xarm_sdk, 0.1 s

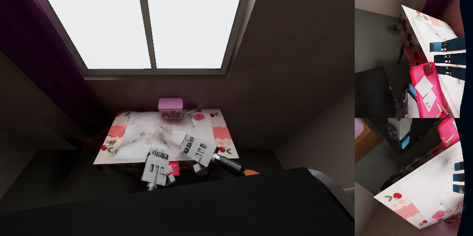R 365 -161 58, 5 -44 -89, -98 -19 4, 141, tips -103 -34 149, -165 -202 126, -133 -217 126, -104 -235 124. L 362 64 16, 14 37 -92, 95 21 23, 63, tips -101 51 143, -115 141 143, -85 152 141, -46 146 129. Base. Head -8 49. Camera 128 -9 706, 65 -9 -75, -13 -99 0
right.set_servo_cartesian([365.3, -161.1, 57.8, 177.3, -26.4, -77.6])
right.set_gripper_position(844)
right.move_thumb(-103.3, -34.1, 149.4)
right.move_index(-165.2, -202.1, 125.5)
right.move_middle(-133.4, -217.2, 126.1)
right.move_ring(-104.2, -235.1, 123.9)
left.set_servo_cartesian([362.4, 64.0, 15.7, 165.9, -18.5, 107.0])
left.set_gripper_position(369)
left.move_thumb(-101.3, 50.7, 143.1)
left.move_index(-115.5, 141.2, 143.3)
left.move_middle(-84.8, 151.9, 140.8)
left.move_ring(-46.0, 146.2, 129.3)
base.move(0.0, 0.0, 0.0)
head.move(-8.3, 48.7)

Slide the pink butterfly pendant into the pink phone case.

right.set_servo_cartesian([364.7, -161.0, 54.1, 177.2, -26.4, -77.5])
right.set_gripper_position(847)
right.move_thumb(-103.4, -34.3, 149.3)
right.move_index(-165.6, -202.6, 125.1)
right.move_ring(-104.1, -234.9, 124.0)
left.set_servo_cartesian([362.6, 64.0, 15.7, 165.9, -18.5, 107.0])
left.set_gripper_position(353)
left.move_thumb(-101.4, 50.7, 143.1)
left.move_index(-115.7, 141.5, 143.3)
left.move_middle(-84.9, 152.0, 140.8)
left.move_ring(-45.6, 145.4, 128.9)
